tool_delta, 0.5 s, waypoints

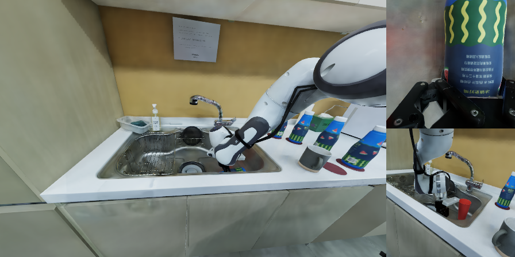R 247 559 477, 35 93 -8, 7 -11 -99, 68. Camera 379, 2 43 90, 100 -5 0

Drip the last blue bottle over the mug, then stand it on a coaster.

R544507409489510509460
